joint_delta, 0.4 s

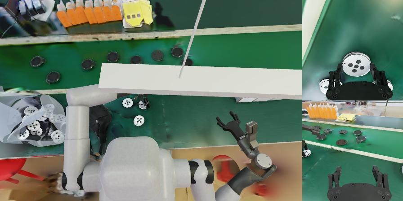R joints -40 17 72 -119 32 26 72, 256 -443 214, 91 34 -25, 35 -94 -1, 72. L joints -102 0 125 -74 -128 59 12, 413 -24 25, 0 0 -100, -84 -54 0, 62. Camera 25 -50 1111, 35 -2 -94, -4 -100 0

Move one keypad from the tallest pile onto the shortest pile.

L464556496452522515479496
